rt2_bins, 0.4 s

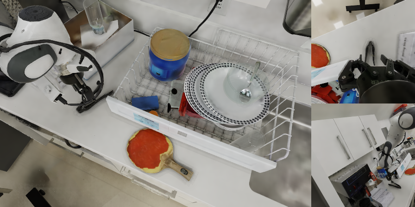R 656 31 79, -3 -2 -100, 7 100 -2, 74. Camera 534 -411 718, 37 30 -88, 64 -77 1

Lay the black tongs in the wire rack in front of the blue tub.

0 127 129 96 127 128 124 49
